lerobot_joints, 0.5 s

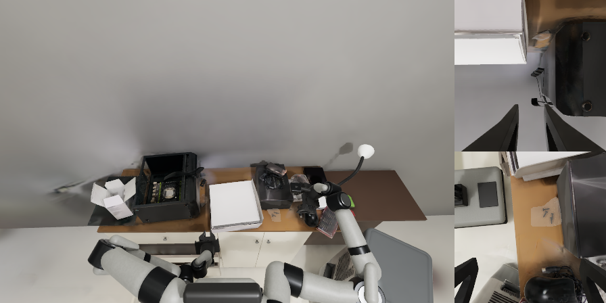R joints 23 90 60 -120 34 23 -98, 397 -321 243, 4 46 -89, 100 -8 0, 89. L joints -77 56 -131 -140 -124 38 -84, 291 96 147, 88 10 -47, -12 99 0, 22. Camera -73 -32 1127, 66 4 -75, 2 -100 -3
{"right_j1.pos": 23.1, "right_j2.pos": 90.0, "right_j3.pos": 60.0, "right_j4.pos": -120.2, "right_j5.pos": 34.2, "right_j6.pos": 22.8, "right_j7.pos": -98.1, "right_grip.pos": 99, "left_j1.pos": -77.3, "left_j2.pos": 56.0, "left_j3.pos": -131.1, "left_j4.pos": -140.1, "left_j5.pos": -123.9, "left_j6.pos": 38.5, "left_j7.pos": -84.3, "left_grip.pos": 24}

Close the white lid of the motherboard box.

{"done": true}
